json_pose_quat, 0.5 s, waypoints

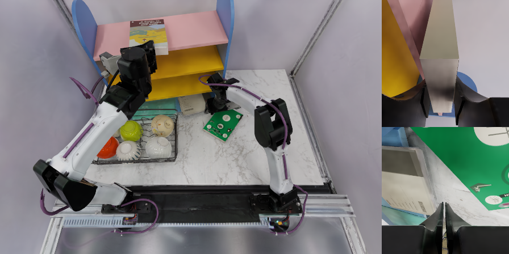R 436 -46 58, 23 11 -97, -95 -20 -25, 3. L 432 165 444, 98 20 -9, 11 -7 99, 29. Camera -109 14 859, 50 3 -87, 0 -100 -3
{"right": {"position": [0.436, -0.046, 0.058], "rotation": [0.117, -0.772, 0.622, -0.054], "gripper": 0.003}, "left": {"position": [0.432, 0.165, 0.444], "rotation": [0.402, 0.495, 0.550, 0.540], "gripper": 0.029}}

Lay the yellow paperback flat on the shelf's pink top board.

{"right": {"position": [0.432, -0.039, 0.060], "rotation": [0.115, -0.764, 0.634, -0.039], "gripper": 0.002}, "left": {"position": [0.447, 0.161, 0.438], "rotation": [0.452, 0.469, 0.540, 0.533], "gripper": 0.014}}
